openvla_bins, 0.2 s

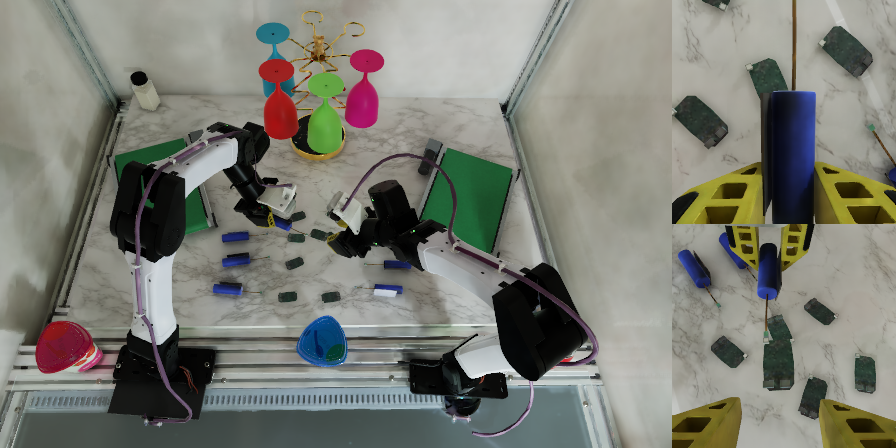R 2 17 940, -70 0 72, 45 -78 44, 40. L -147 -10 1012, 36 65 66, -43 75 -51, 22. Camera 946, 3 -49 -87

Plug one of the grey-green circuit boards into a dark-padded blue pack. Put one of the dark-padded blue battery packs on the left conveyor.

145 125 135 127 130 105 109 113 124 126 127 115 105 0
